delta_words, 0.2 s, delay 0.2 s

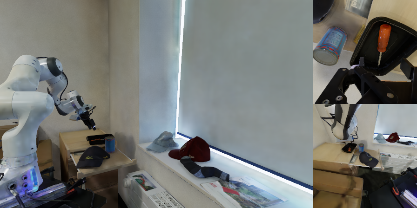R -514 390 1488, 36 90 26, -72 9 69, 68. Camera 516, 0 11 99, 100 -2 0

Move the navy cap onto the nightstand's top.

R right 2 up 1 near 15 tipnear 1 tipright 1 open 18
